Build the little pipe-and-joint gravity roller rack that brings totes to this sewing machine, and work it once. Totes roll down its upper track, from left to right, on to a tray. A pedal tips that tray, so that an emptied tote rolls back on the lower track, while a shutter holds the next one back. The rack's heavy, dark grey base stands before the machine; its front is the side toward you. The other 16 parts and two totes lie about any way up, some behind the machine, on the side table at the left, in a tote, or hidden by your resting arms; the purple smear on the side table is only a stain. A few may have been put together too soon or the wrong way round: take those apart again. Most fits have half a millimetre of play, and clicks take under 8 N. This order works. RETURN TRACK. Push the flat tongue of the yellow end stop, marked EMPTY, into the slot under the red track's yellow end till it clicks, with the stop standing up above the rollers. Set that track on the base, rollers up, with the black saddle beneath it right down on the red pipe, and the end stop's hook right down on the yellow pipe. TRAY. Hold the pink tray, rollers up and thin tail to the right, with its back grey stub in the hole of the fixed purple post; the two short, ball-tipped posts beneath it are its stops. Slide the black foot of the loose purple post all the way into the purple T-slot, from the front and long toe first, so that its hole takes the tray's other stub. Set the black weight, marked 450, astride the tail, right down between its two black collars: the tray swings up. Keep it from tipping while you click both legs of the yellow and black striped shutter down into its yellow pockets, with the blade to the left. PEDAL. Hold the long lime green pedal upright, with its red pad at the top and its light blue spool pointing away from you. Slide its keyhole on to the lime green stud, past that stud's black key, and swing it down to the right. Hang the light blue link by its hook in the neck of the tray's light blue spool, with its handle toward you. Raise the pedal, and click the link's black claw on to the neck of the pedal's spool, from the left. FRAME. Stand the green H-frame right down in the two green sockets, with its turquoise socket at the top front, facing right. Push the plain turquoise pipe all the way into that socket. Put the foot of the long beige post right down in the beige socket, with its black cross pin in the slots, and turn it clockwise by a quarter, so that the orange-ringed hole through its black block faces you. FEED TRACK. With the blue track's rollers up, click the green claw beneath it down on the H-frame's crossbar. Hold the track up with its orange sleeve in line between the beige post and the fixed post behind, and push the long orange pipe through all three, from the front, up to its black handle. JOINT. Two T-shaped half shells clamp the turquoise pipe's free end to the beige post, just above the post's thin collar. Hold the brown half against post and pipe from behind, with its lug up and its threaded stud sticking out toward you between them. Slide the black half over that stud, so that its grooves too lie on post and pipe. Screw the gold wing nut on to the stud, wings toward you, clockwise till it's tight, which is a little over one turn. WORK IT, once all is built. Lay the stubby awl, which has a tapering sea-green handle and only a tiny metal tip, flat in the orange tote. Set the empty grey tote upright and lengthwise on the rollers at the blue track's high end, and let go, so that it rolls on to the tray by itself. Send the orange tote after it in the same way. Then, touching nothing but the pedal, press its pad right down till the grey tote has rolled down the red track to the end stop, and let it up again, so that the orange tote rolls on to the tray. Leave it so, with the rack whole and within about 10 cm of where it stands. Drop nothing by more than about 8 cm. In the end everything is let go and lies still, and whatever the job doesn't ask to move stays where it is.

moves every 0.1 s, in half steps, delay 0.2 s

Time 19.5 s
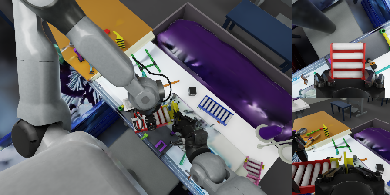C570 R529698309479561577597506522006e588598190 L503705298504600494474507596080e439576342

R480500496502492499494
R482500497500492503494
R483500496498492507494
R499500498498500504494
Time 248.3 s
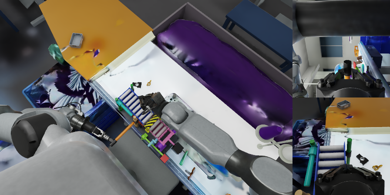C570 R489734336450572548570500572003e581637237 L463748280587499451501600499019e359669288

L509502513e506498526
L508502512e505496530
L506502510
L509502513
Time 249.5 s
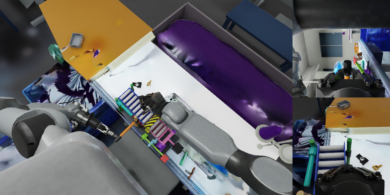C570 R489734336450572548570500572003e581637237 L468748285587499450501600499020e361670295

L510500515
L509500513e508498522
L509502513e508498525
L509502513
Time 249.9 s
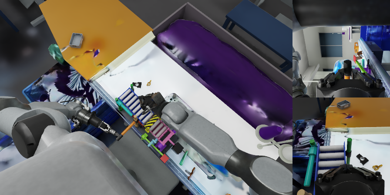C570 R488734336450572548570500572003e581637237 L470748287587499451501600499020e362671297

L508502512
L508502512
L509502513
L509500513
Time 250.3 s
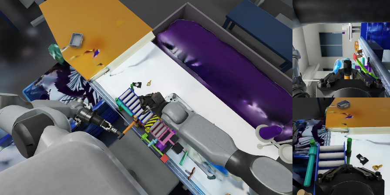C570 R489734336450572548570500572003e581637237 L472748288587499450501600499020e363671299

L509500513e508500519
L510502515e508500522
L511502516
L511502516
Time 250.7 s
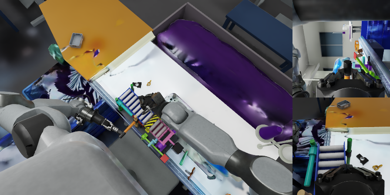C570 R488734336450572548570500572003e581637237 L474748290587499450501600499020e364672301

L510500518
L510502518
L511502519
L513502518e510500518
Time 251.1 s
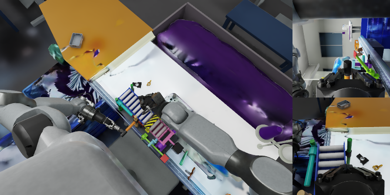C570 R488734336450572548570500572003e581637237 L475748291586499450501600499019e365672303

L511500516e510498521
L509502516
L510502518
L511500516
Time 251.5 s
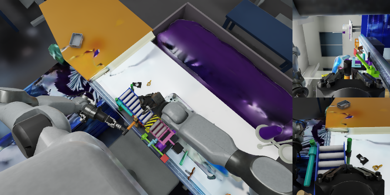C570 R488734336450572548570500572003e581637237 L477748293587499450501600499019e367672305

L511500516
L513502518
L511502516e510502518
L511500516e511500519
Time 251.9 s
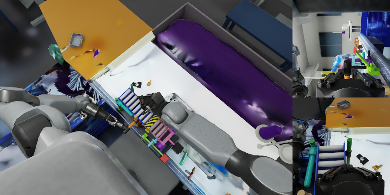C570 R488734336450572548570500572003e581637237 L479748296587499450501600499019e368673306

L510502515
L510502515
L510502515
L511500516
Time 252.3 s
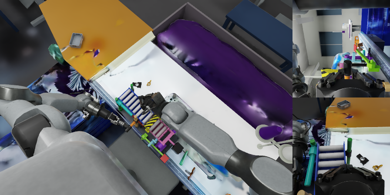C570 R488734336450572548570500572003e581637237 L481748298587499450501600499019e369673308

L510502515
L510502515e510500518
L511500516e513498521
L511502516
